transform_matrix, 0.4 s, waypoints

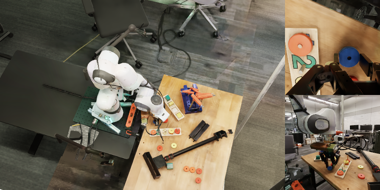R 315 21 25, 1 1 -100, -40 92 0, 36. Camera 546 -853 2194, -16 42 -89, 94 34 -1
matrix: -0.916 -0.402 0.008 0.315 -0.402 0.916 0.005 0.021 -0.009 0.001 -1.000 0.025; gripper: 0.036

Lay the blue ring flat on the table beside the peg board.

matrix: -0.916 -0.402 -0.005 0.313 -0.402 0.916 0.002 0.024 0.004 0.003 -1.000 0.038; gripper: 0.000
